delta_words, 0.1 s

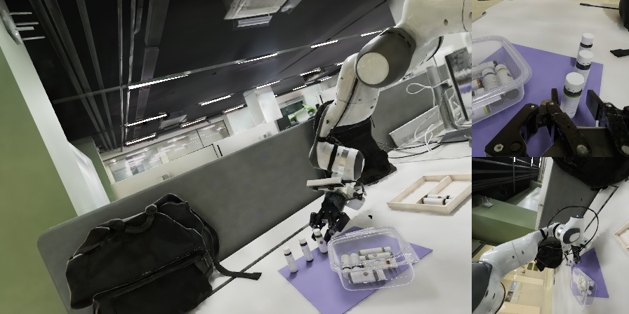R 142 381 736, -73 41 -55, -60 1 80, 40. Camera 431, -2 5 100, 93 37 0

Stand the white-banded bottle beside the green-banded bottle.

R right 34 up 38 away 16 tipaway 0 open 1
